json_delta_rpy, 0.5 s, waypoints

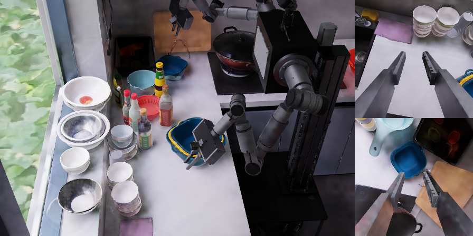R 514 -514 336, 20 -25 -95, 46 -83 32, 30. L 516 412 296, 57 7 -82, 21 -98 6, 27. Base. Camera 624 1562 1569, -4 -74 -67, -100 6 0

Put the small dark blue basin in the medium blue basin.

{"right": {"position": {"x": -6.8, "y": -5.1, "z": -59.9}, "rotation": {"roll": -0.7, "pitch": 4.7, "yaw": 9.4}, "grip": 0.33}, "left": {"position": {"x": 0.1, "y": 0.1, "z": -0.1}, "grip": 0.30}, "base": {"forward": 0.0, "left": 0.0, "turn_left": 0.1}}
